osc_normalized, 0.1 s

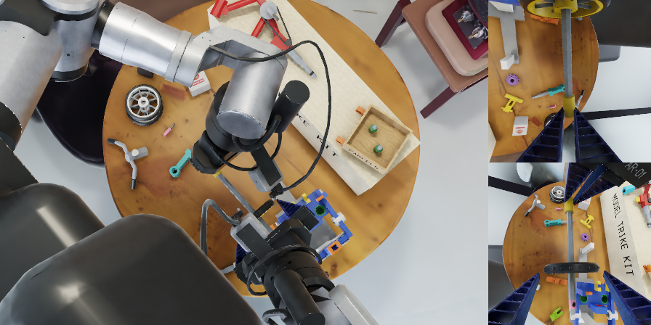R 234 1 240, 15 65 -75, 98 -1 18, 90. L 240 131 234, -34 -4 -94, -94 0 34, 15. Camera 166 -33 1312, 11 12 -99, 74 -67 0

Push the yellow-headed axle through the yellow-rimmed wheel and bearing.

[-0.015, -0.049, 0.060, 0.000, 0.000, 0.000, -0.77, 0.000, 0.000, 0.000, 0.000, 0.000, 0.000, 1.00]
